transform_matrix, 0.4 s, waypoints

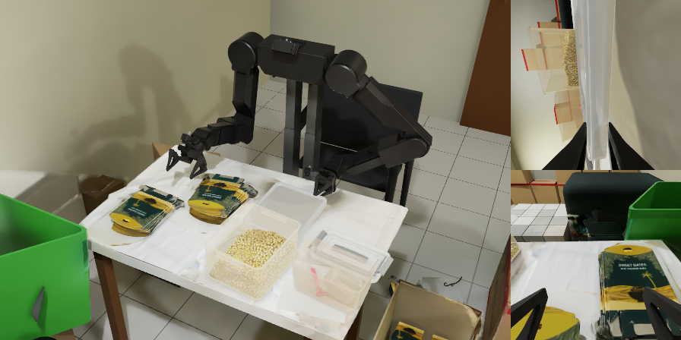R 445 -237 169, 93 -1 -37, -1 -100 1, 99. L 180 190 40, 95 -11 -28, -28 4 -96, 21. Camera 1718 748 1263, -73 -39 -56, -47 88 0
right matrix: 0.368 -0.009 0.930 0.445 0.009 -1.000 -0.013 -0.237 0.930 0.013 -0.368 0.169; gripper: 0.099
left matrix: -0.119 -0.277 0.953 0.180 -0.993 0.041 -0.112 0.190 -0.008 -0.960 -0.280 0.040; gripper: 0.021

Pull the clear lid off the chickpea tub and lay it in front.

right matrix: 0.368 -0.009 0.930 0.446 0.009 -1.000 -0.013 -0.235 0.930 0.013 -0.368 0.169
left matrix: -0.125 -0.280 0.952 0.178 -0.992 0.045 -0.118 0.190 -0.010 -0.959 -0.283 0.038; gripper: 0.000
